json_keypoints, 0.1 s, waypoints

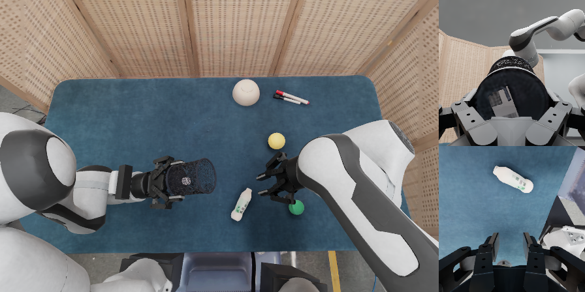R 313 -84 244, -16 56 -82, -98 -17 7, 32. L 297 137 267, 11 -86 50, -99 -13 0, 81. Camera 181 18 880, 34 5 -94, 11 -99 -1
{"right": {"points": [331.9, -150.6, 341.5, 338.6, -79.3, 241.7, 287.4, -88.2, 245.6]}, "left": {"points": [283.6, 240.1, 206.6, 247.4, 130.5, 266.8, 347.5, 143.7, 266.4]}}

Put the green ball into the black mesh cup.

{"right": {"points": [342.4, -176.1, 305.9, 342.2, -132.1, 191.3, 292.1, -140.4, 199.7]}, "left": {"points": [283.4, 240.4, 206.7, 267.4, 133.5, 267.0, 327.8, 141.5, 266.6]}}
